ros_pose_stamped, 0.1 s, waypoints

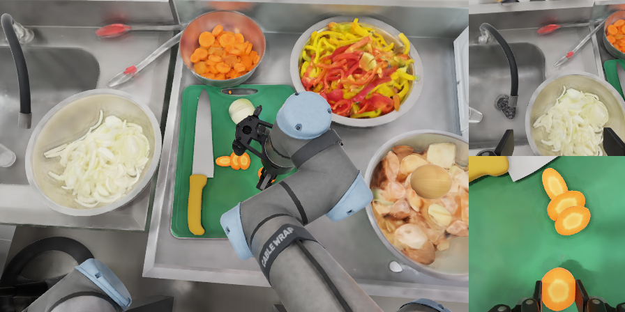R 397 -141 58, -1 12 -99, 92 -38 -6, 35. L 372 334 417, 48 -1 -88, -3 -100 0, 88. Camera 171 -107 808, 33 6 -94, 8 -100 -4
right_pose: {position: {x: 0.3967, y: -0.1412, z: 0.0582}, orientation: {x: -0.830, y: -0.554, z: -0.029, w: 0.054}}
right_gripper: {position: 0.0354}
left_pose: {position: {x: 0.3722, y: 0.3339, z: 0.4171}, orientation: {x: 0.969, y: -0.013, z: 0.246, w: 0.002}}
left_gripper: {position: 0.0876}

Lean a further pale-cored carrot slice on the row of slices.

right_pose: {position: {x: 0.4283, y: -0.1225, z: 0.0618}, orientation: {x: -0.702, y: -0.703, z: -0.074, w: 0.086}}
right_gripper: {position: 0.0244}
